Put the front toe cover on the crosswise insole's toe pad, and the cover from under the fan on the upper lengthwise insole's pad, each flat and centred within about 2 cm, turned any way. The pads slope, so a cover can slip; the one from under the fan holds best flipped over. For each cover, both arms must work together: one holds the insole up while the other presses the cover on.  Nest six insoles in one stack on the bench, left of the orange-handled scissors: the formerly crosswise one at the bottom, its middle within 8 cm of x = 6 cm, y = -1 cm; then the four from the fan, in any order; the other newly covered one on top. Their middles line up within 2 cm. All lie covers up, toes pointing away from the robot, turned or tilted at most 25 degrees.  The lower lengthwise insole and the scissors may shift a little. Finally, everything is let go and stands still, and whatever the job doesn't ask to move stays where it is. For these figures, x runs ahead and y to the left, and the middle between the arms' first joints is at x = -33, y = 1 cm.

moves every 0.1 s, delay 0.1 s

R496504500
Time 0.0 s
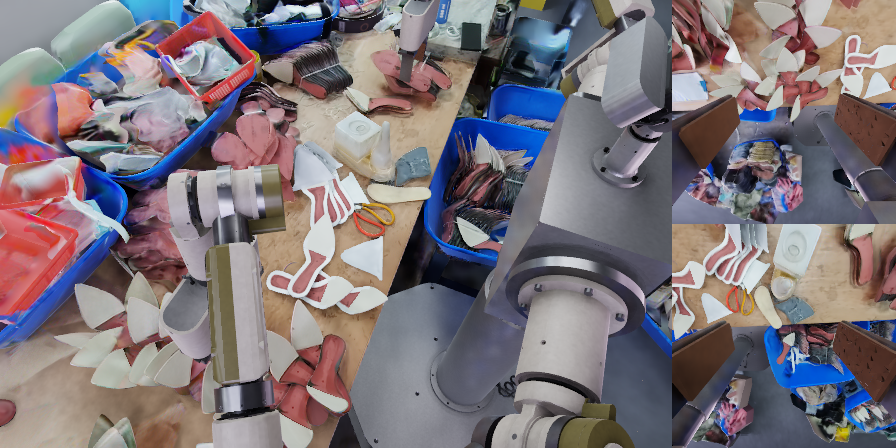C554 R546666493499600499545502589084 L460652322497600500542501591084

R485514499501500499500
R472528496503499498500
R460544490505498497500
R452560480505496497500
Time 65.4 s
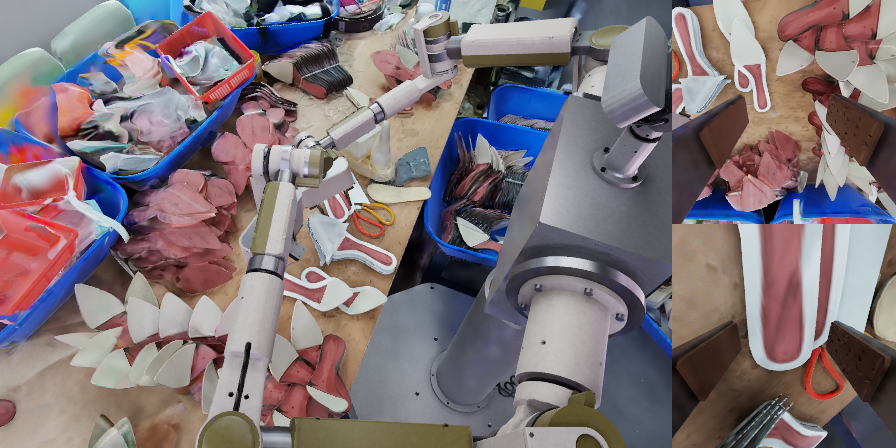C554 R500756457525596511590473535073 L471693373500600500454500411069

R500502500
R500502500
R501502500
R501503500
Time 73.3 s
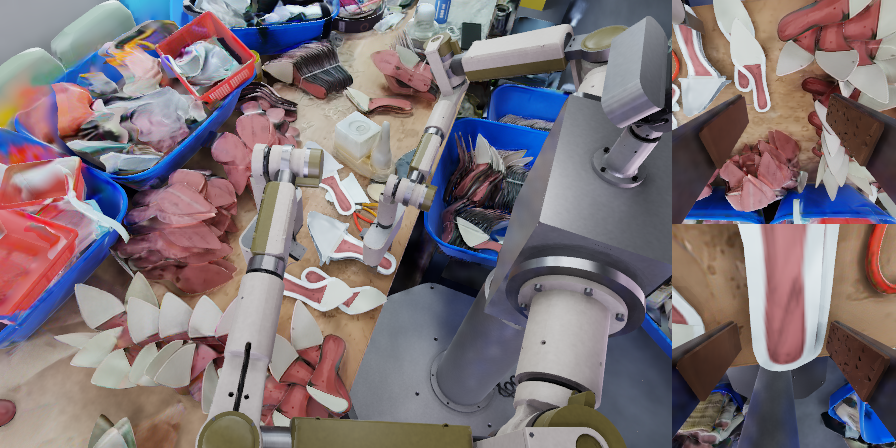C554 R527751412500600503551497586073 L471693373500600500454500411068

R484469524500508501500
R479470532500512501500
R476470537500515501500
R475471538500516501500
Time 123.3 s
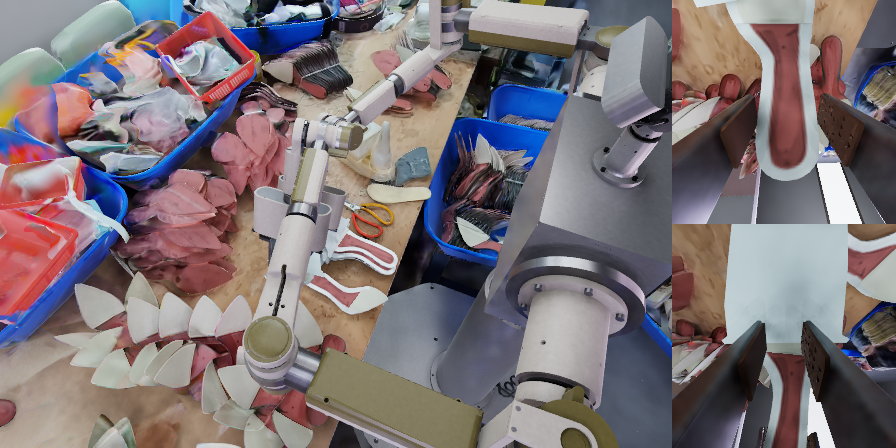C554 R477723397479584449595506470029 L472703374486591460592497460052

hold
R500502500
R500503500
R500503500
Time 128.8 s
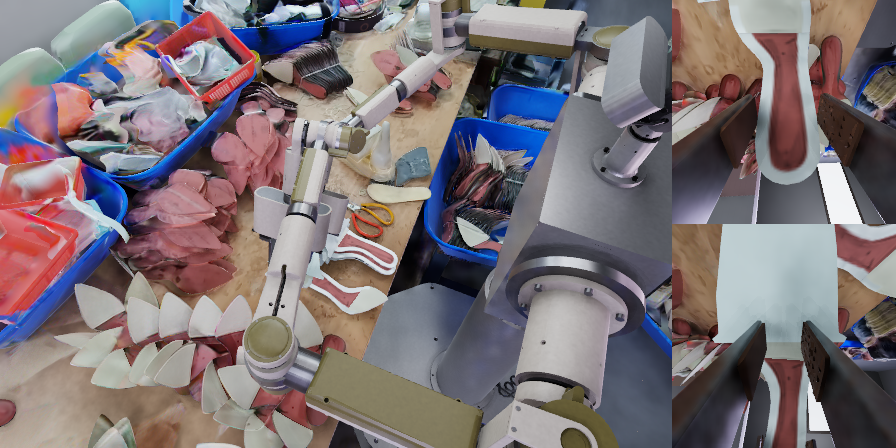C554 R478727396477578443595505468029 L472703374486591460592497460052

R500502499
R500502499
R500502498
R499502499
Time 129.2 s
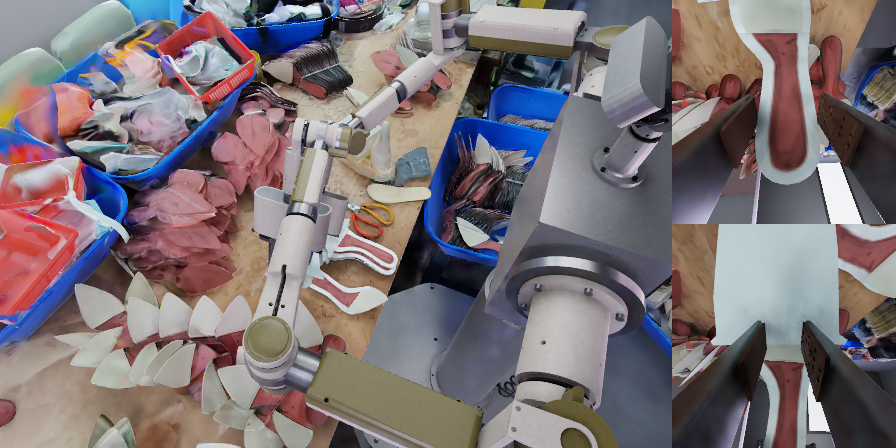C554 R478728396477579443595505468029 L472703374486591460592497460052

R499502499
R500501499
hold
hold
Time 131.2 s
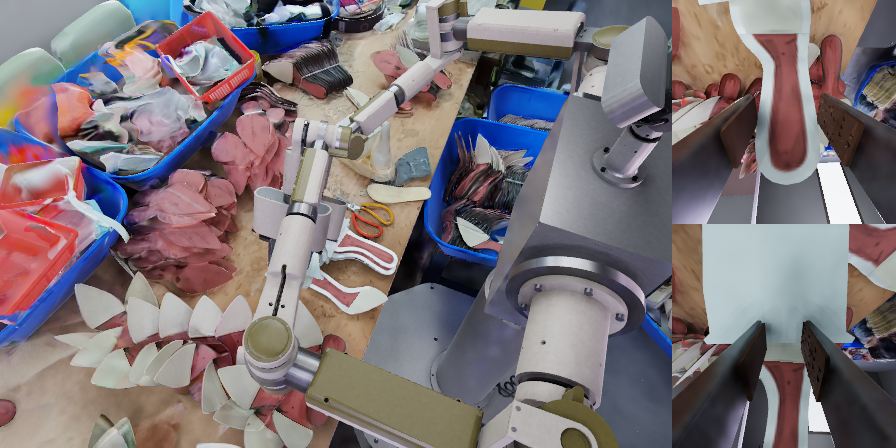C554 R477728393477578443595505469029 L472703374486591460592497461052

hold
R499501499
R499502499
R500502499
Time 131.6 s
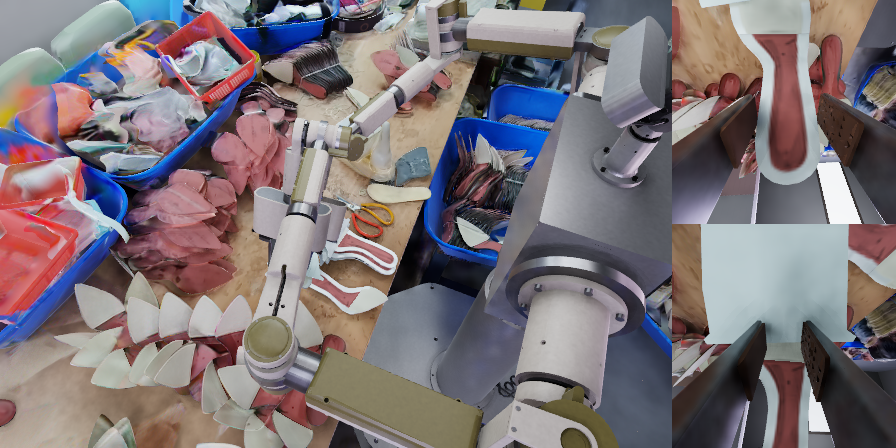C554 R476728392477578443595505468029 L472703374486591460592497461052

R500503499
hold
R500502499
hold
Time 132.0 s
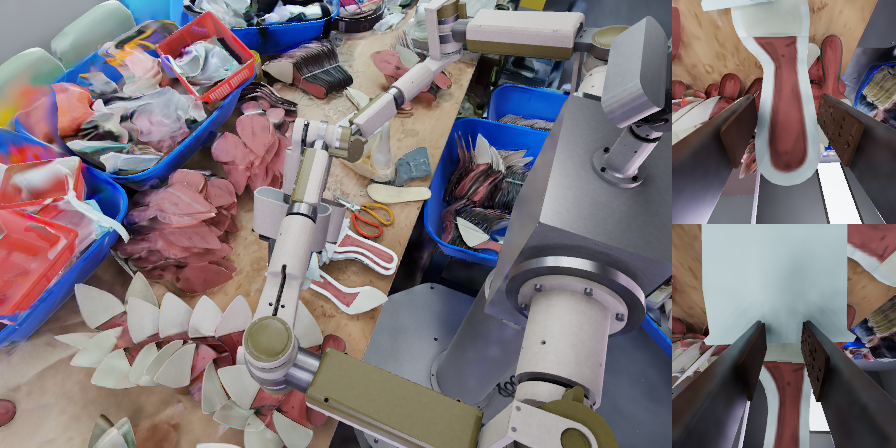C554 R476729392476578442595505468029 L472703374486591460592497461052

R500502499
R500503499
R500502500
hold
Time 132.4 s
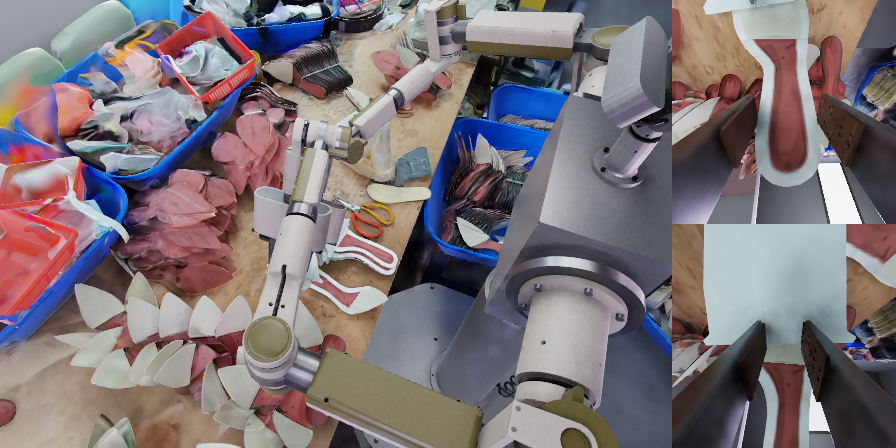C554 R476730391476578442595505468029 L472703374486591460592497460052

hold
hold
R501494502500500500527
R502488504500500500527
R501486506500500500537
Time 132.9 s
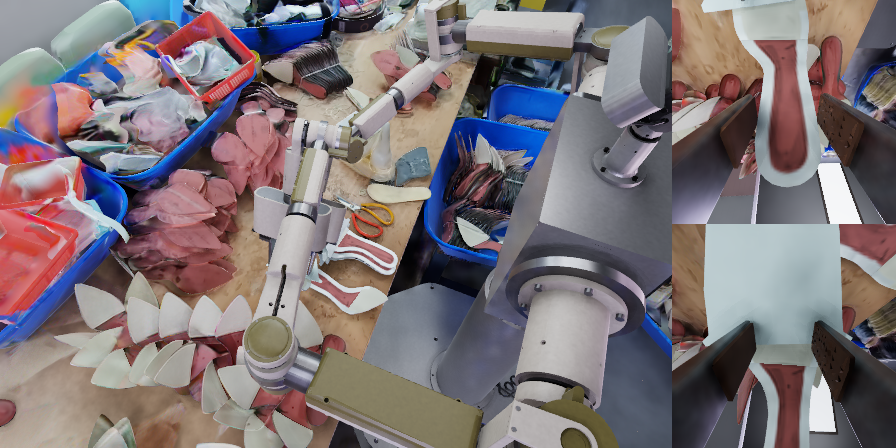C554 R476729392476578443595505468051 L472703374486591460592497461052

R502486505500500500528
R501492503500500501509
R500497501
hold
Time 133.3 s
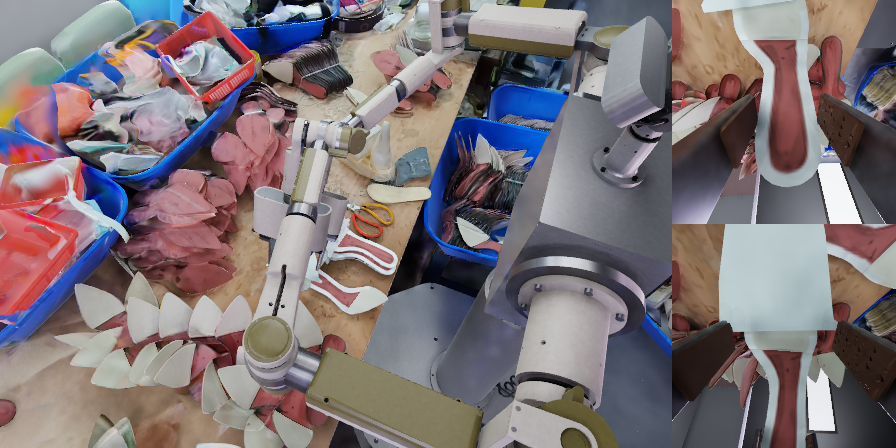C554 R477725394476578442595505468084 L472703374486591460592497461052

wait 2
R501503504
R502510513497499500500
R504519523494498500500
R507525531494499501500
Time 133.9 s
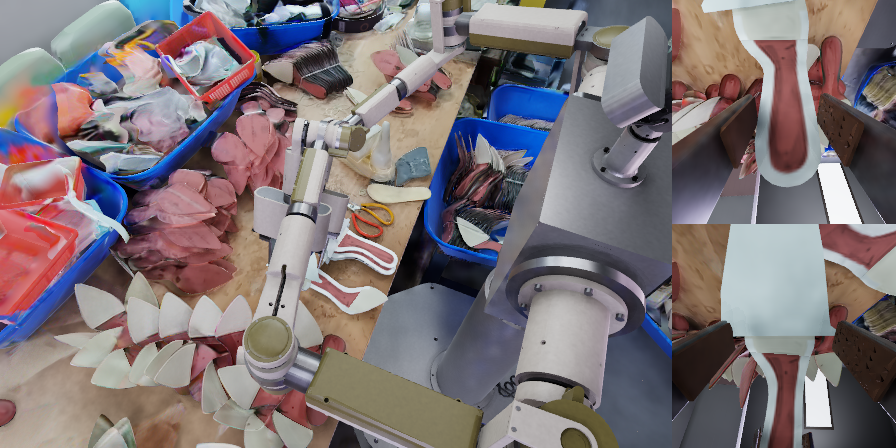C554 R478727397477576440595505470084 L472703374486591460592497461052

R507525534494500502500
R506522531494500502500
R504515522496501501500
R502507509
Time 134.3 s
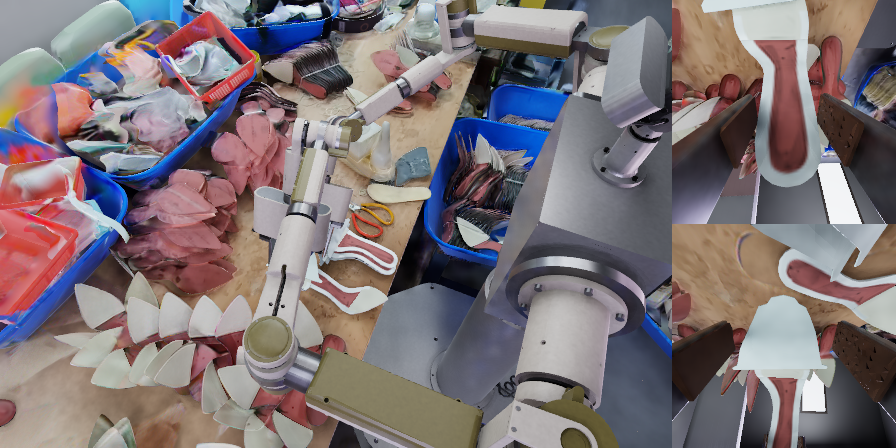C554 R480736409475570433595506471084 L472703374486591460592497461052

R501502502
hold
hold
hold
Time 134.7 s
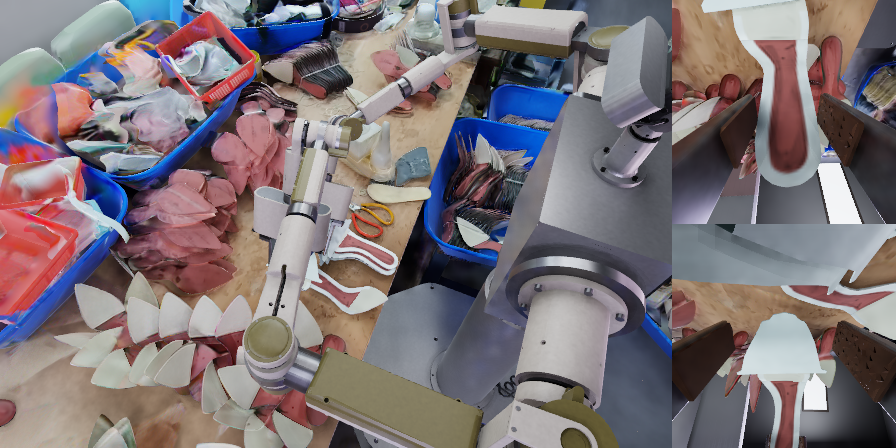C554 R481737410475570433595506470084 L472703374486591460592497461052

R500501499
R500502499
R500502500
R500502500
R500503500
R500502500
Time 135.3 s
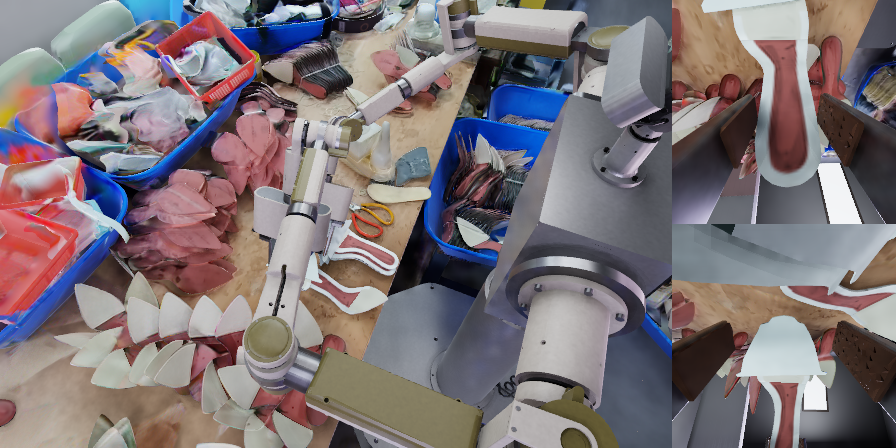C554 R481738410475570433595505470084 L472703374486591460592497461052

R500502500
R500502500
R500502499
R499502499
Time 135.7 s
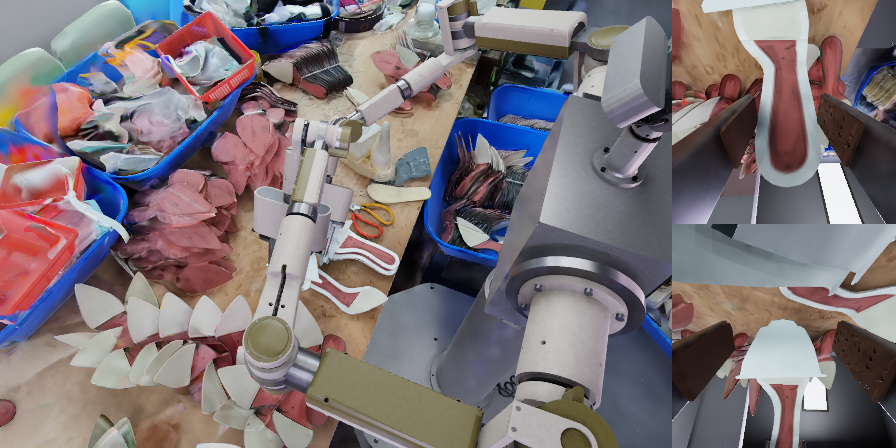C554 R481738410475570433595505470084 L472703374486591460592497461052

R499503499
R500502500
R500501499
R499502499
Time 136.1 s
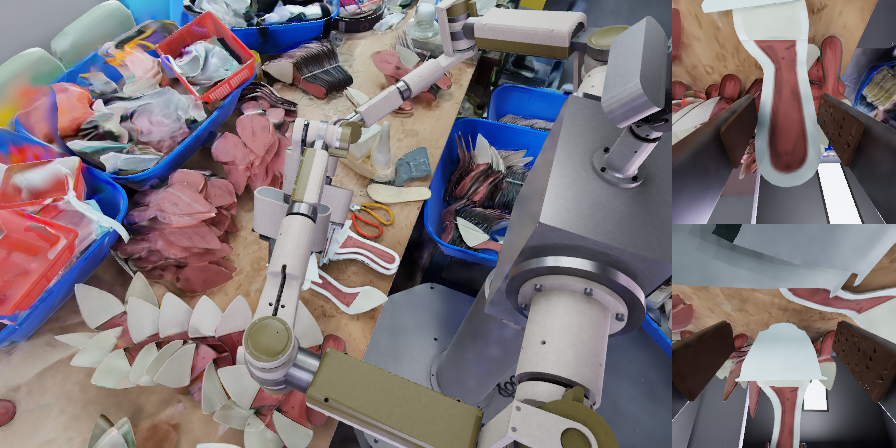C554 R481739410475570433595505470084 L472703374486591460592497461052

R499502498
R500502498
R500502498
R500502498
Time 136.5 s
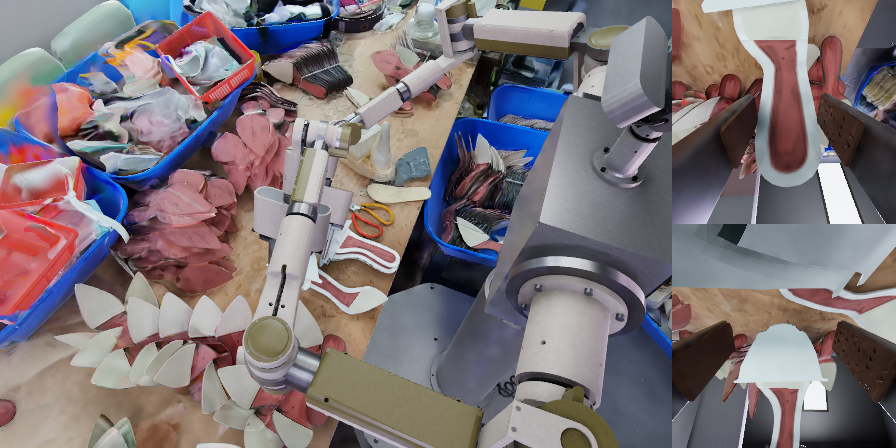C554 R480740409475570433595505470084 L472703374486591460592497461052

R499502498
R499502499
hold
hold
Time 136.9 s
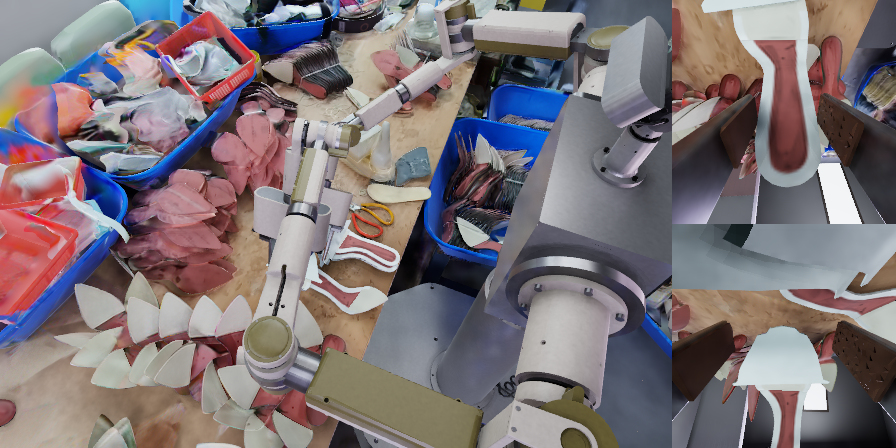C554 R480741409475570433595505470084 L472703374486591460592497461052

hold
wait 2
R500500500500500500460
R500500499500499500460
R500500500500500500469
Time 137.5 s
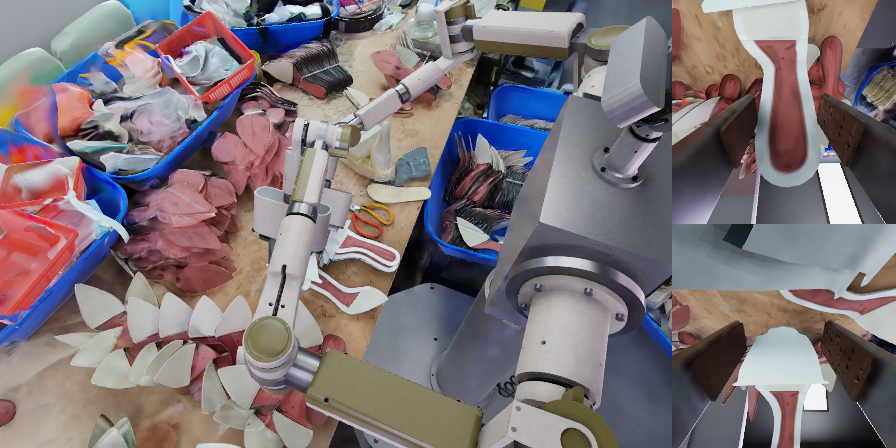C554 R480741409475569433595506470060 L472703374486591460592497461052

R500499500500500500476
R500500500500500500476
R499500500500500500476
hold
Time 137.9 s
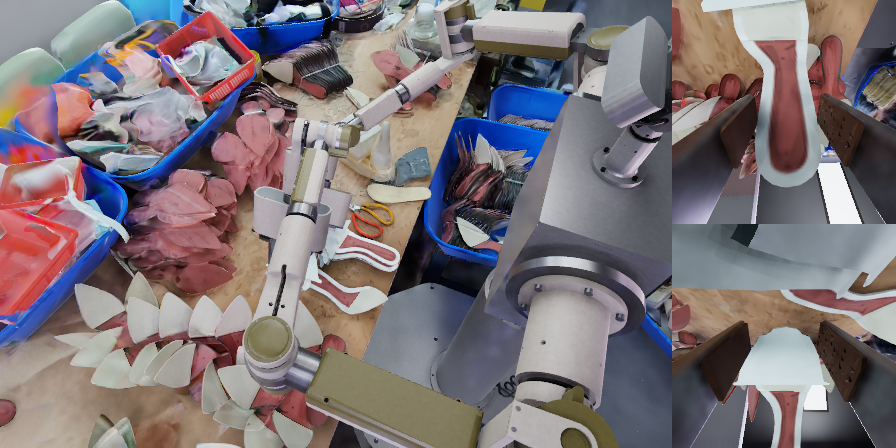C554 R480741409475570433595506470056 L472703374486591460592497461052

hold
R501495502
R502491504
R501489505
R501489505
R501493503
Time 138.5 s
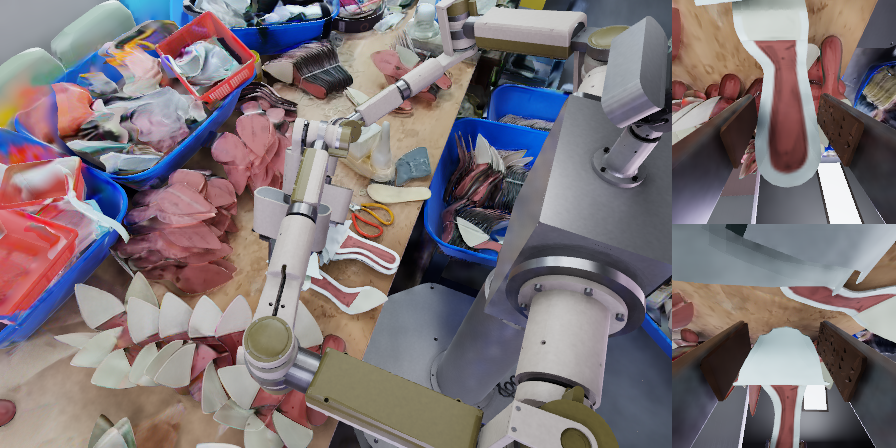C554 R481738410475570433595506470056 L472703374486591460592497461052

R500498501
hold
hold
R501500498499499500490
R502499493494498501490
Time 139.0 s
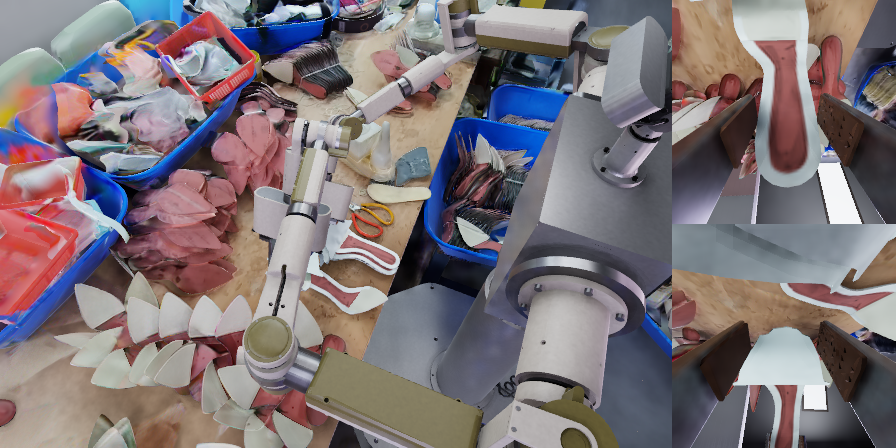C554 R481737411475569432595506471056 L472703374486591460592497461052

R502498489489498503490
R500497489486499504490
R497495491486501505490
R495495495489502504490
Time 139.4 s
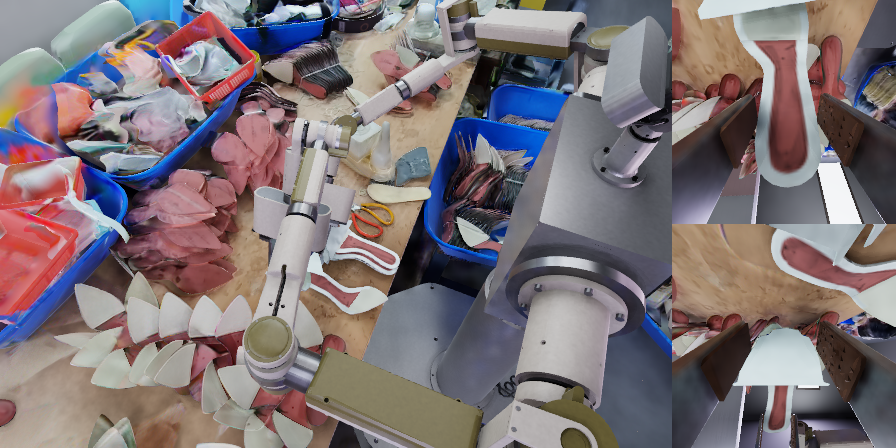C554 R481734406474556421596507473055 L472703374486591460592497461052

R496497498493502503490
R497499500497501501490
hold
hold
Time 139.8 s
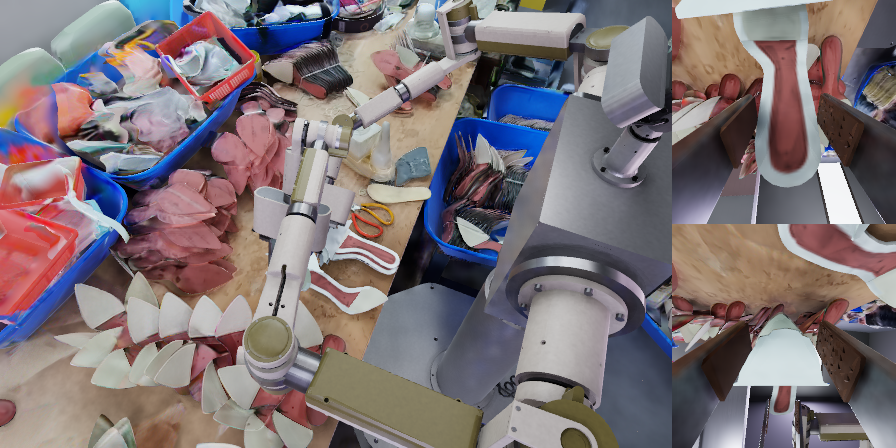C554 R480733405470548417595508470055 L472703374486591460592497461052

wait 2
R500501500
R501502500
R501502500
R500500500
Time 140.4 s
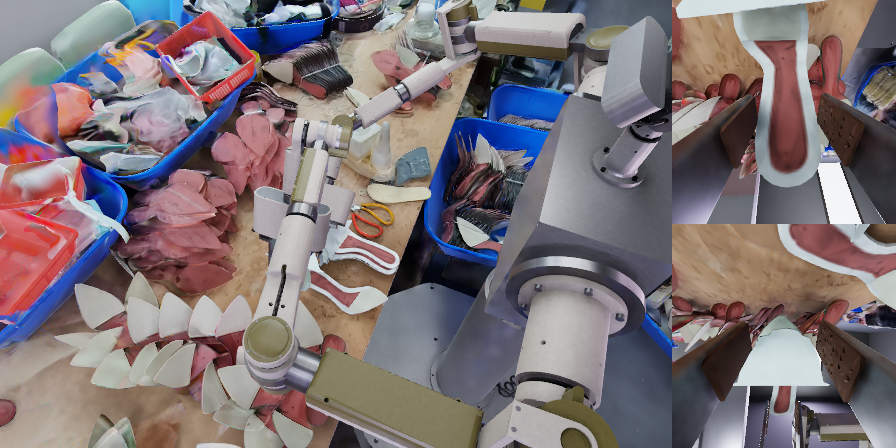C554 R480734405470548417595508470055 L472703374486591460592497461052

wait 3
R500502500
R500503500
R500502500499500501490
R500502500
R501503500
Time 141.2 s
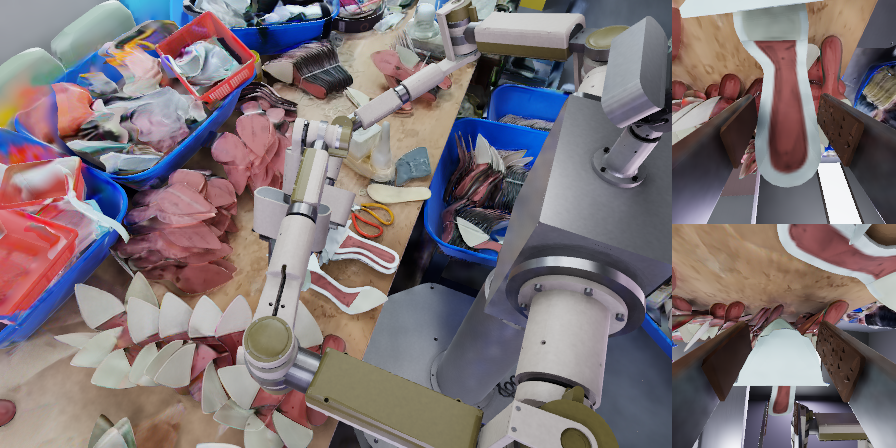C554 R480734405470547417595508470055 L472703374486591460592497461052

hold
R500501500
R500502501499500500490
R500503500
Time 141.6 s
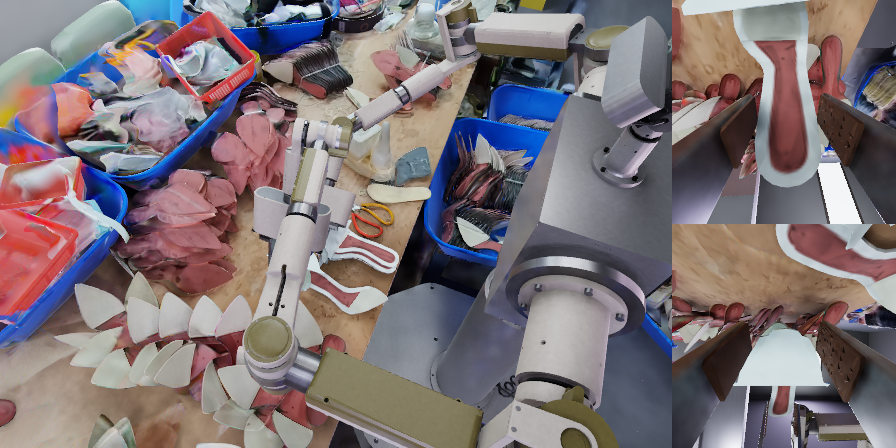C554 R480735405470546417595508470055 L472703374486591460592497461052

R500503500
R500502500499500501490
hold
R500501499
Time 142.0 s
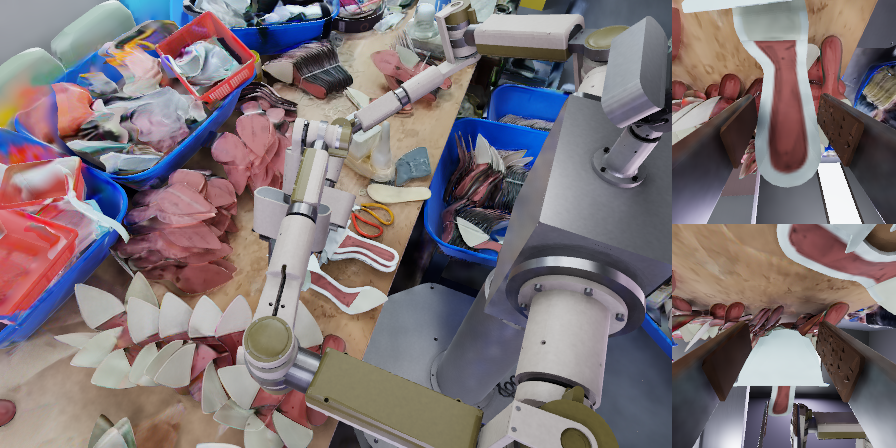C554 R480736405469545416595509470054 L472703374486591460592497461052

R500501498
hold
R500501499
R499501498
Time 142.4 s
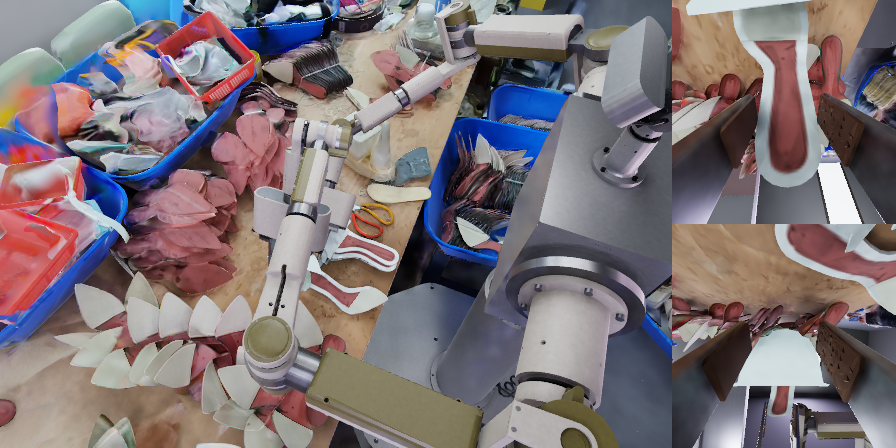C554 R480736405470545416595509470054 L472703374486591460592497461052

hold
hold
hold
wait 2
R500500500500500500517
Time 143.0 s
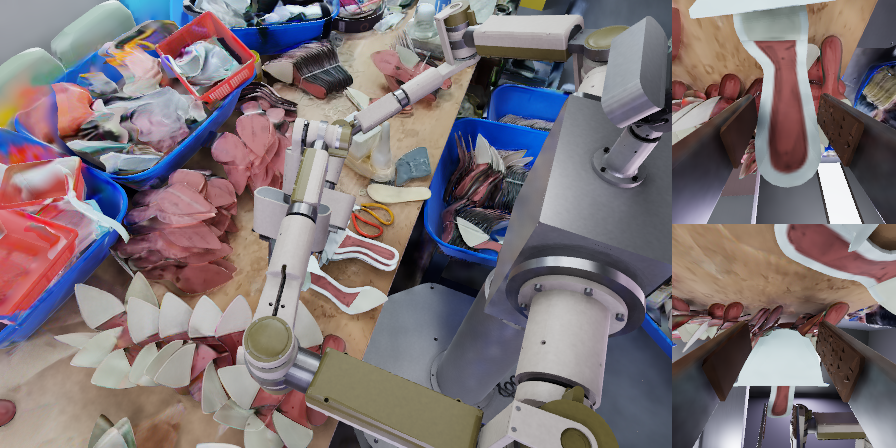C554 R480736404470545416595509470054 L472703374486591460592497461052

R500500500500500500517
R500500500500500500508
hold
hold
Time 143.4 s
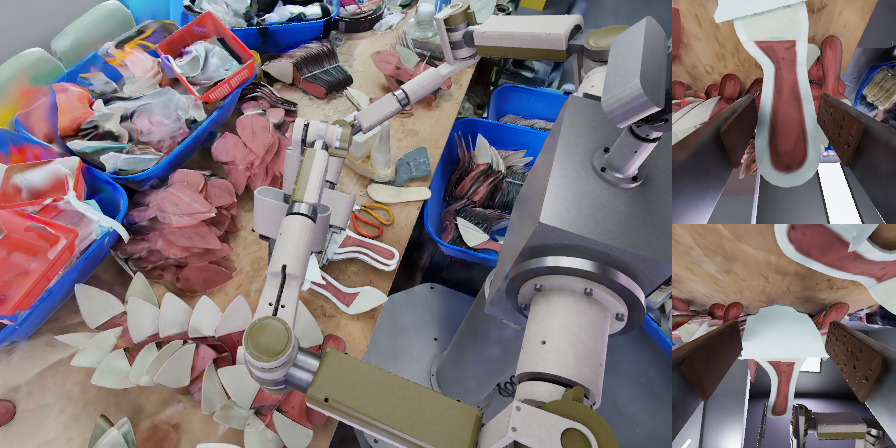C554 R480736404470545416595509470071 L472703374486591460592497461052

hold
R501497502
R502492503
R502486506
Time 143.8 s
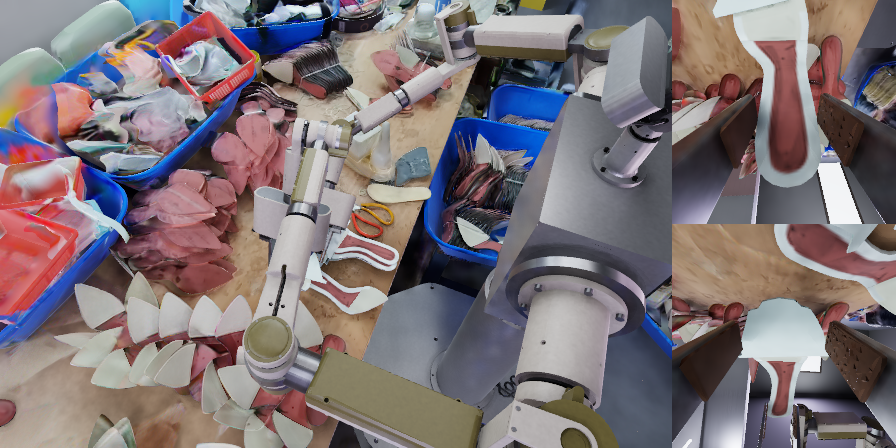C554 R480736404470545416595508470071 L472703374486591460592497461052

R503481508
R502484507
R501488505
R501494503
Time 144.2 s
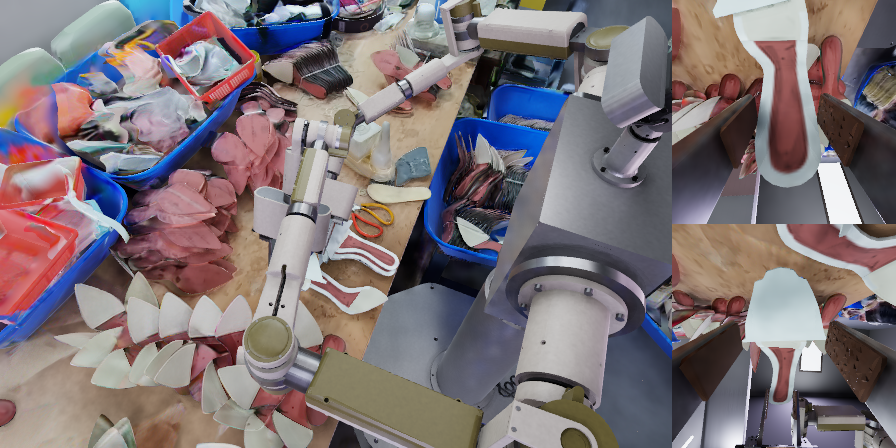C554 R481730407469545416595508470071 L472703374486591460592497461052

R500498501
hold
hold
R501498503503500499500 L500500500502500499490
R501497505507500498500 L500499500504500499490
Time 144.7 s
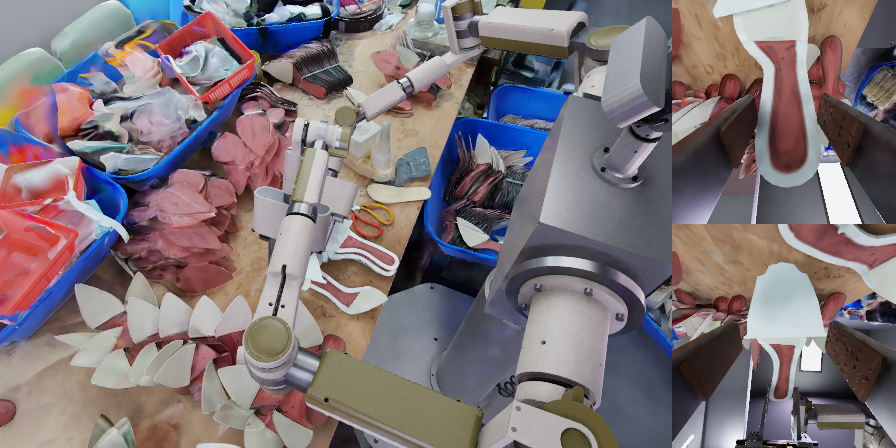C554 R481729408469546417595508470071 L472703374486591461592497461052

R502494508511499497500 L500499500506500498490
R503491509514499496500 L500499501508500496490
R503489510515499496506 L499498500509500496490
R502489509515498497506 L499498500509500497490
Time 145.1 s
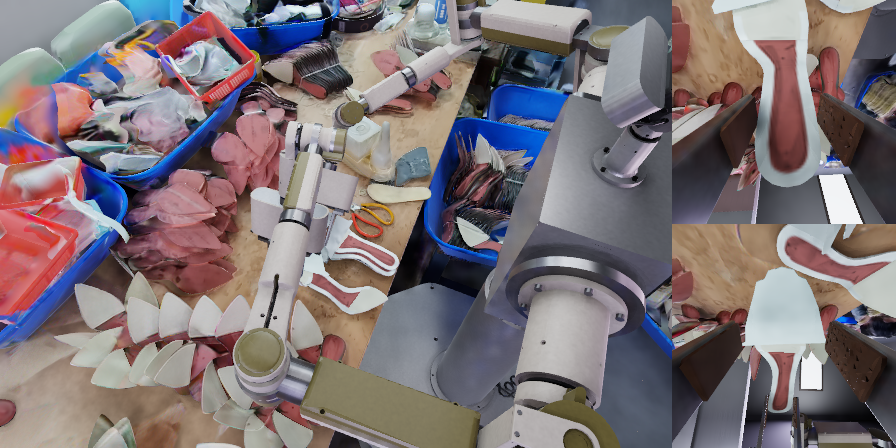C554 R483727411473561426596507471072 L472703375490595470592497460052

R501491507511499498500 L500499499507500498490
R501492506510499498500 L500499499506500498490
R502493506510499497500 L500499500506501497490
R501491505509499498500 L500499500506501497490
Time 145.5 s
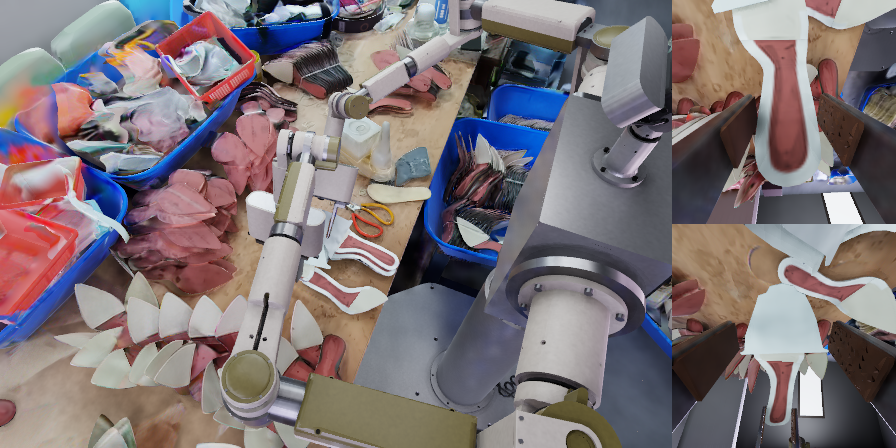C554 R484724415478575437596507474076 L472702375493598479591498459052

R501493504508499498500 L500499500505500498490
R501494504507499498505 L500499500504500499490
R500494504507499498505 L500499500504500499490
R500494503507500498500 L500499500504500498490
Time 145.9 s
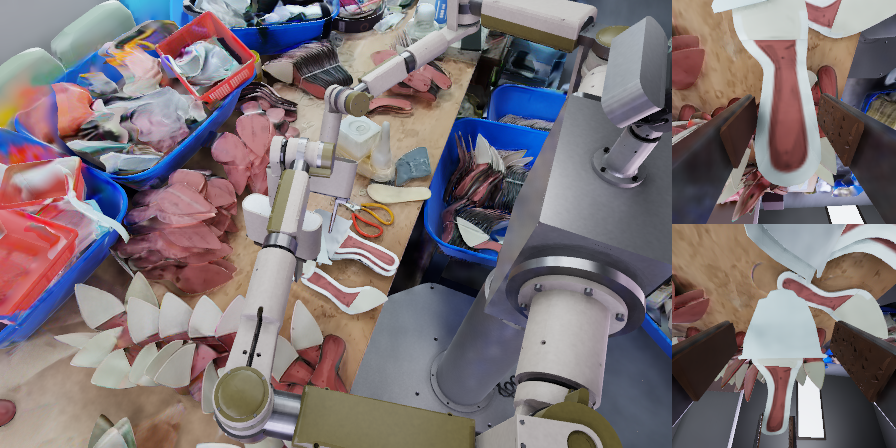C554 R485721417482582446597506476080 L472702375496599486591498459052

R500494502506500499500 L500499500504500498490
R501495503505499499500 L500499500504500499490
R501496503504499499500 L500499500503500499490
R500496502504500499500 L501499500502500499490
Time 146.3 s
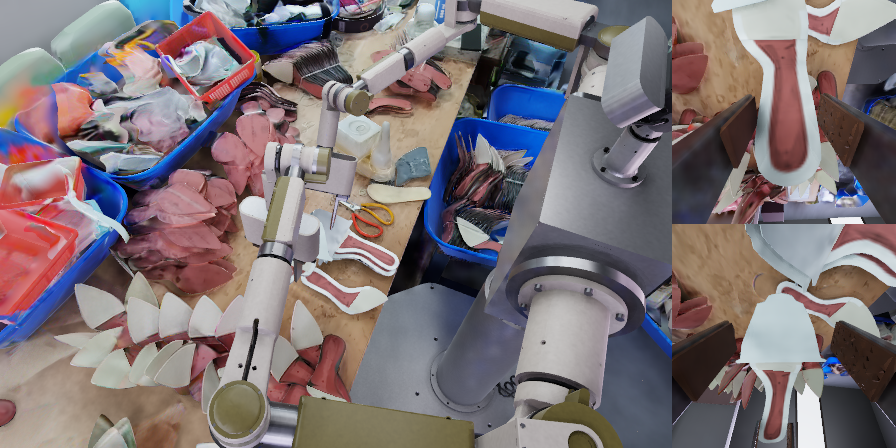C554 R486719418484587453597505477080 L472702375498600491591498459052

R500496502504500499500 L501500501502500499490
R500497501503500499500 L500500501503500499490
R500497501503500499500
R500498501 L500499500502500499490
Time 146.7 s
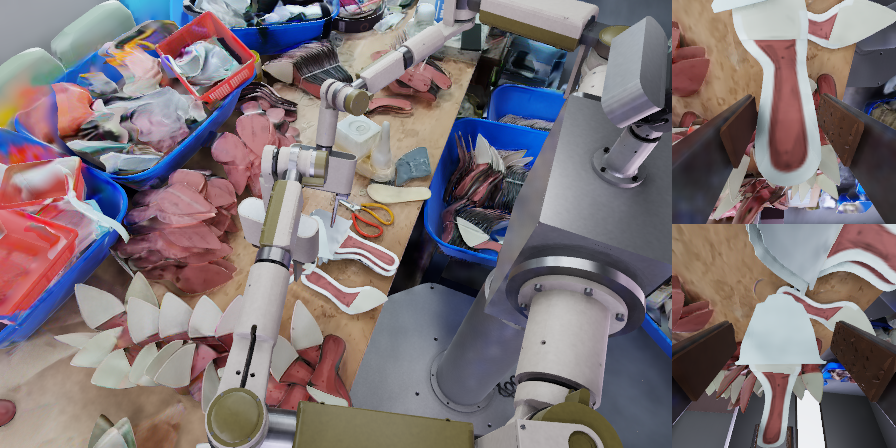C554 R486718419486589458597505477080 L472702375499600494591498459052

R500498501502499499500
R501498502503500499500 L501500500502500499490
R500497501503500499500
R500498501 L500499500502500499490
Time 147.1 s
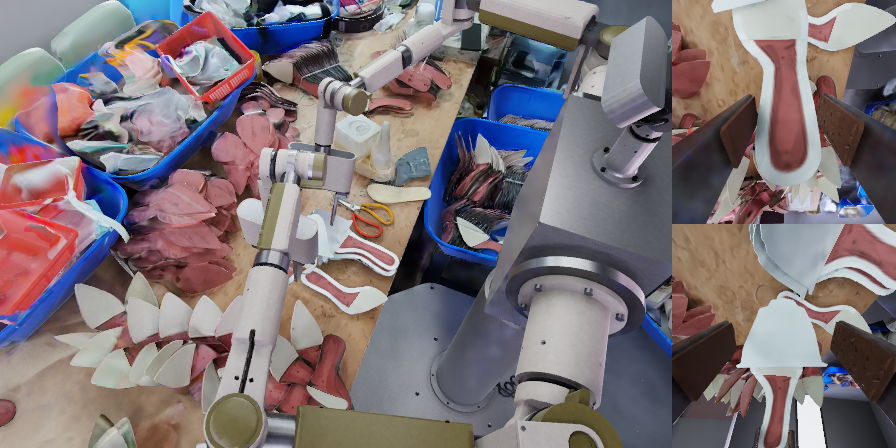C554 R486717420487591461597504478081 L472702375500600496591498459052

R500498500502500500500
R500498502503500500500 L500500500502500499490
R500497501
R500497501502500499500 L500500500502500499490
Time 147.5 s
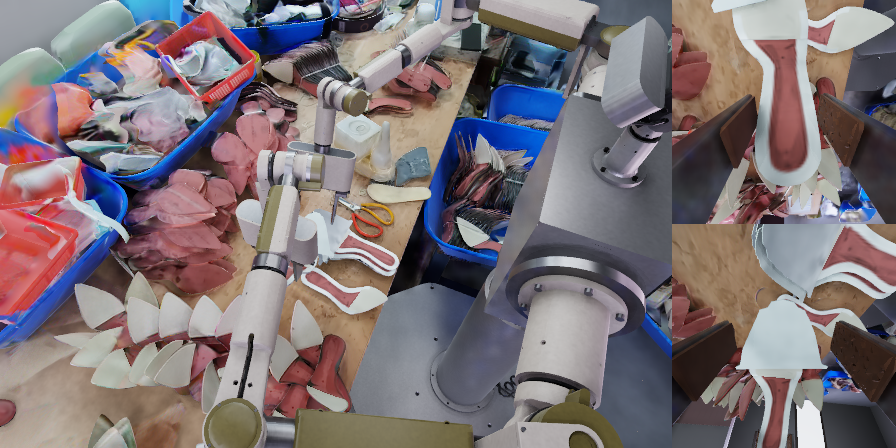C554 R486717420488592464597504478081 L472702375501600498591498459052

R501498501502500499500
R500498500502499499500 L500499500502500499490
hold
hold
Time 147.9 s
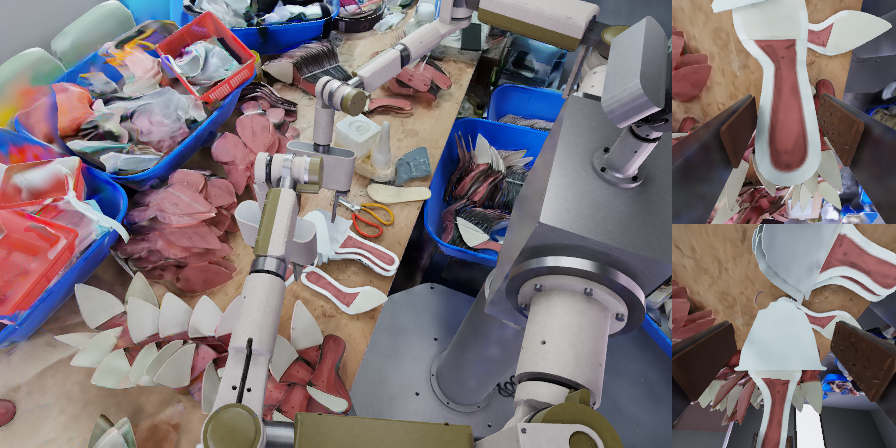C554 R486716420490594467598503479081 L472701375502600499591498459052

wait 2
R500501501
R500502501
R500502501
R500502502499500500500
R500502502
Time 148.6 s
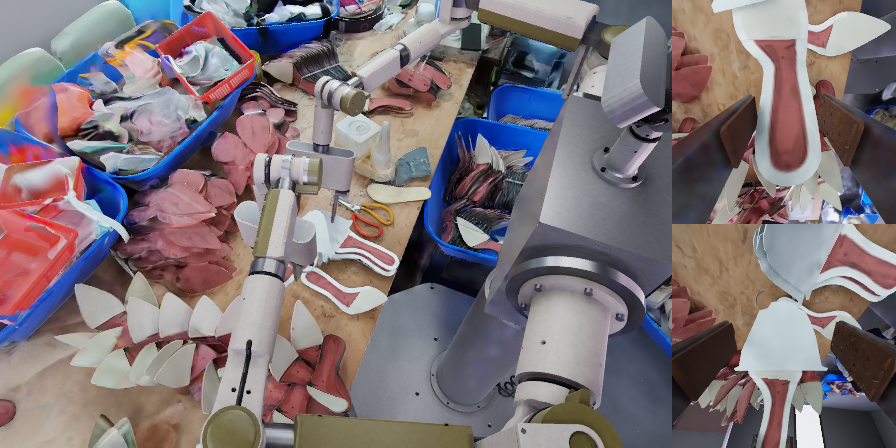C554 R486716421490594467598503479081 L472701375502600500591498459052

R500502502499501501500
R500502501
R500502502
R500502501499500500500
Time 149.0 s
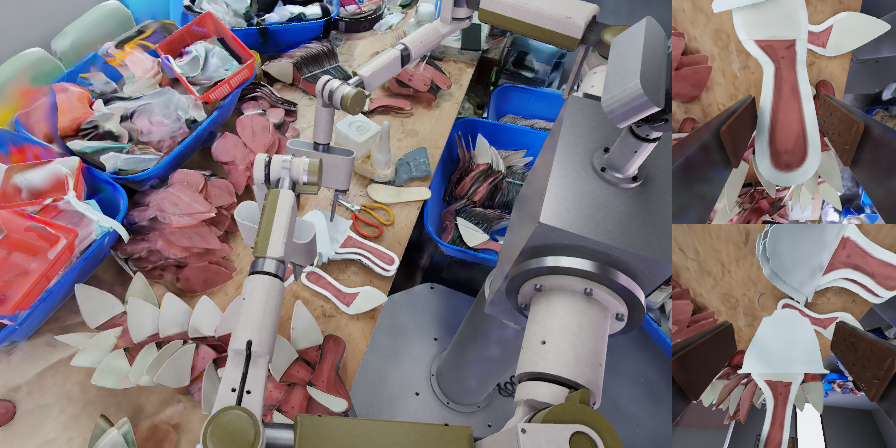C554 R486717422488593466597504478081 L472701375502600500591498459052

hold
R500502502
R500502502
R500502501499500500500
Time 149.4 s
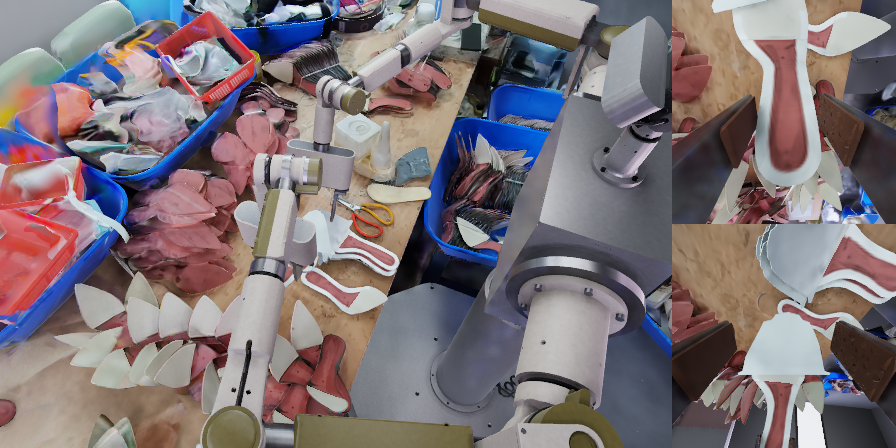C554 R486717422488593465597504478081 L472701375502600500591498459052

R500502501
R500503502
R500503502
R500502501499500500500
